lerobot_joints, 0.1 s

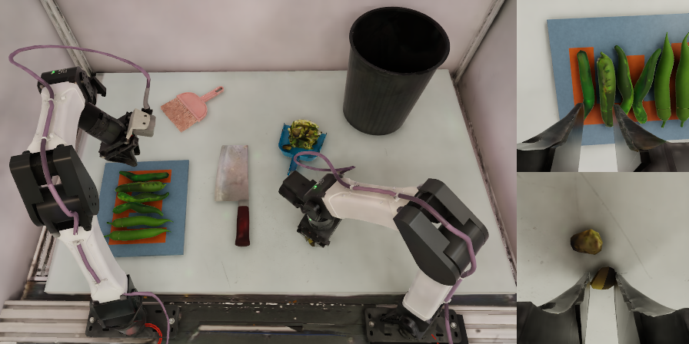R joints 47 99 55 -44 15 81, 202 -105 16, 21 -14 -97, -57 -82 0, 21. L joints 13 114 102 -89 33 106, 352 323 149, -1 -57 -82, -100 0 1, 26. Camera -174 6 968, 51 3 -86, 2 -100 -2
{"right_j1.pos": 46.7, "right_j2.pos": 99.0, "right_j3.pos": 54.9, "right_j4.pos": -43.9, "right_j5.pos": 14.6, "right_j6.pos": 80.9, "right_grip.pos": 26, "left_j1.pos": 13.1, "left_j2.pos": 113.6, "left_j3.pos": 102.1, "left_j4.pos": -88.5, "left_j5.pos": 32.8, "left_j6.pos": 105.7, "left_grip.pos": 31}

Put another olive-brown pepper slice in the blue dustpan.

{"right_j1.pos": 46.7, "right_j2.pos": 99.0, "right_j3.pos": 54.9, "right_j4.pos": -43.9, "right_j5.pos": 14.6, "right_j6.pos": 80.9, "right_grip.pos": 17, "left_j1.pos": 13.1, "left_j2.pos": 113.6, "left_j3.pos": 102.1, "left_j4.pos": -88.5, "left_j5.pos": 32.8, "left_j6.pos": 105.7, "left_grip.pos": 31}
